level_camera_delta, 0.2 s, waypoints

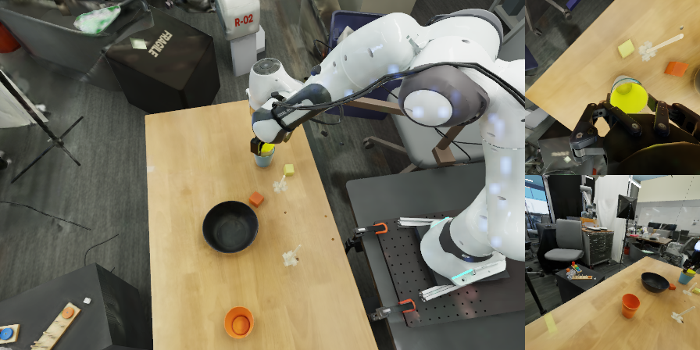R 3 909 644, -2 100 1, -44 0 -90, 77. Camera 1006, 0 86 50, 100 0 0

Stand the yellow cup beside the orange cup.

R504440493500500499460
